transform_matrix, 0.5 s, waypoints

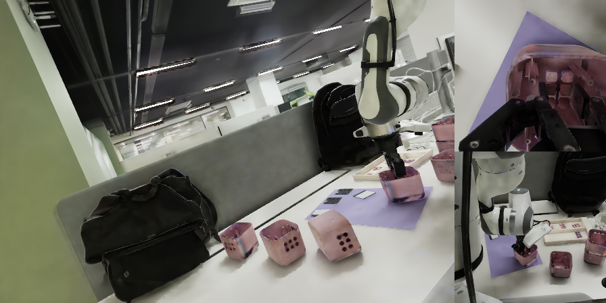R 439 -78 56, -1 -1 -100, -72 69 0, 28. Camera -83 600 399, 95 -30 -7, -31 -88 -36
matrix: -0.695 -0.719 -0.005 0.439 -0.719 0.695 -0.005 -0.078 0.007 0.000 -1.000 0.056; gripper: 0.028

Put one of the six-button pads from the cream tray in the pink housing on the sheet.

matrix: -0.695 -0.719 -0.007 0.439 -0.719 0.695 -0.005 -0.079 0.008 0.002 -1.000 0.056; gripper: 0.043
